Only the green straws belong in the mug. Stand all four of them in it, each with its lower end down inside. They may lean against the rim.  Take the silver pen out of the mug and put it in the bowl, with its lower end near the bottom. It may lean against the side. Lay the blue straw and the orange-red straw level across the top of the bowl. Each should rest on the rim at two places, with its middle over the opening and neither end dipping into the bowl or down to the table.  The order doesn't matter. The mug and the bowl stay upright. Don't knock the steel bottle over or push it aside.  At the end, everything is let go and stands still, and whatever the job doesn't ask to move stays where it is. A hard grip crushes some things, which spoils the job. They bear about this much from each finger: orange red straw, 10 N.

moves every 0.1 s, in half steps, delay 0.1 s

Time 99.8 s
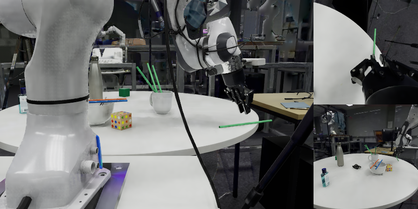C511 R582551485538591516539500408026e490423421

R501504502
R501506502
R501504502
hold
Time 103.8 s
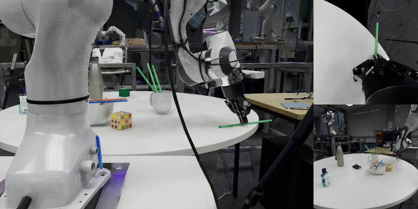C511 R582562487538591516538501407008e494429424

R421408535489510526500
R392386548484514538500
R372374554482518548500
R361374558482518552500
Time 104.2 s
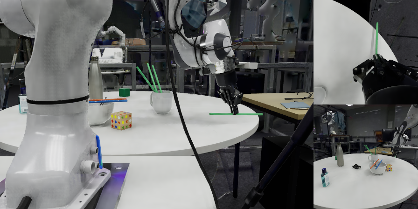C511 R573552494528596510534500406008e491423421

R356380558484518556500
R356390561486518555500
R356396565487520557500
R355400568488518558500
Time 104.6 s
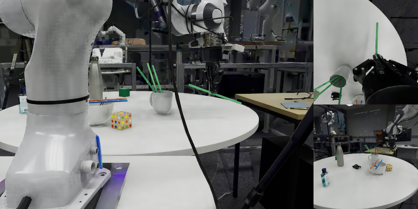C511 R553534503504600501525500403008e486417418

R353400573491518559500
R353404578492518561500
R354408584493518560500
R354412587494516562500
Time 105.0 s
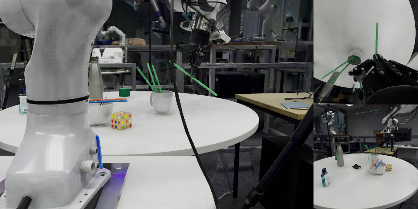C511 R530517514474597497513500401008e485419421

R353414589496516561500
R354418591498514560500
R355422590498514560500
R369438581500510552500
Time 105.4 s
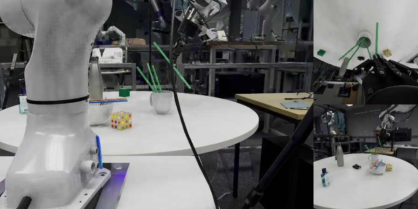C511 R512507524452588498504500400008e487423424

R381452574501506545500
R407482556502502533500
R429504542501500524500
R451506526500498518500
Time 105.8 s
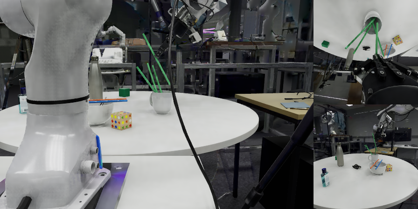C511 R498502534438578501498500400008e488428428

R464500517500498513500
R471490513503498510500
R472484511503496510500
R472482511503496510500
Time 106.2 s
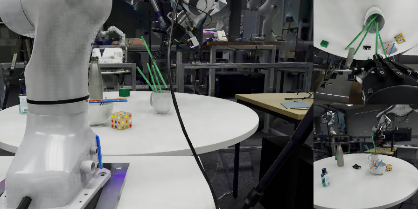C511 R497505535436577501497499400008e489431430

R472482511503496510500
R474488507502496508500
R483494502
R493500499
